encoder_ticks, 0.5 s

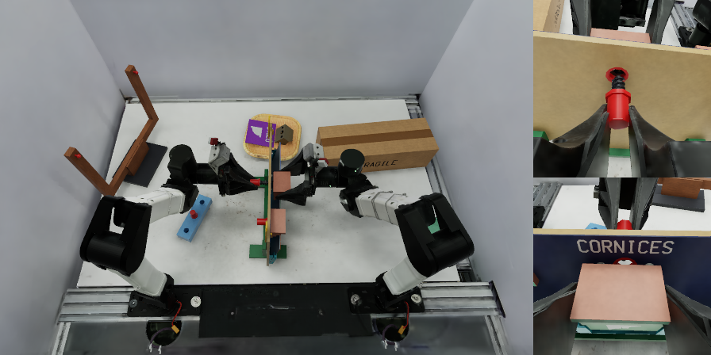R joints 22 91 38 52 -66 1, 275 -22 184, 2 100 0, 100 -2 -2, 64. L joints -16 93 40 53 76 -8, 279 53 186, -4 -100 -2, -99 4 14, 16. Camera -161 5 959, 51 1 -86, -1 -100 -2
2297,3085,2481,2636,1297,2058,64,1864,3107,2505,2649,2913,1953,16

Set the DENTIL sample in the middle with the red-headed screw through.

2299,3087,2482,2647,1305,2053,23,1864,3107,2505,2649,2908,1953,0
